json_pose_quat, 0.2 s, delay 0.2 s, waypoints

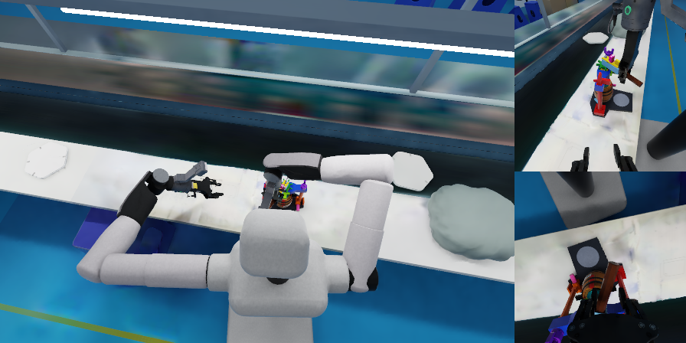R 330 7 218, -1 0 -100, 36 93 0, 34. L 364 232 243, 18 -74 -64, -97 -23 0, 40. Camera -113 34 1297, 47 3 -88, 2 -100 -2
{"right": {"position": [0.330, 0.007, 0.218], "rotation": [0.004, -0.185, -0.983, 0.001], "gripper": 0.034}, "left": {"position": [0.364, 0.232, 0.243], "rotation": [0.261, 0.711, -0.562, 0.333], "gripper": 0.040}}

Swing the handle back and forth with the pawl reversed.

{"right": {"position": [0.356, 0.032, 0.216], "rotation": [0.002, -0.272, -0.962, 0.001], "gripper": 0.033}, "left": {"position": [0.364, 0.233, 0.243], "rotation": [0.260, 0.711, -0.562, 0.333]}}
